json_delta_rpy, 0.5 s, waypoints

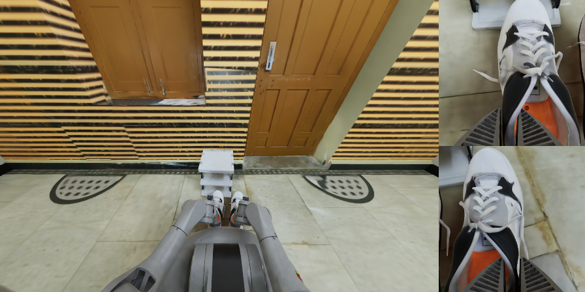R 455 -117 162, 38 -10 -92, -26 -97 -1, 18. L 466 86 161, 40 1 -92, -8 -100 -4, 20. Base. Camera 37 25 985, 84 1 -55, 1 -100 0

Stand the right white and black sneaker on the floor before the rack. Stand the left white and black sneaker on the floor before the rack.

{"right": {"position": {"x": 40.7, "y": -3.0, "z": -58.3}, "rotation": {"roll": -0.2, "pitch": 1.6, "yaw": -0.1}, "grip": 0.00}, "left": {"position": {"x": 24.4, "y": 4.8, "z": -59.0}, "rotation": {"roll": 0.0, "pitch": 1.5, "yaw": 0.4}, "grip": 0.00}, "base": {"forward": 0.3, "left": 0.0, "turn_left": 0.0}}
